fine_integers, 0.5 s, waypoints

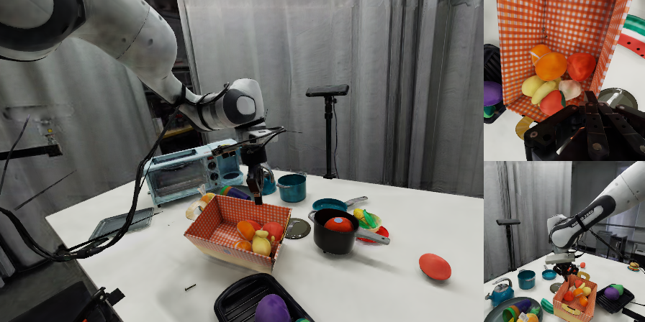R 621 -73 141, -18 -11 -98, 87 45 -21, 0. Camera 174 -476 471, 67 67 -31, 66 -73 -15
62074,-7261,14114,-15767,-25865,2904,0

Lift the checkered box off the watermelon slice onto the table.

61895,-7207,13490,-15674,-25782,2927,0
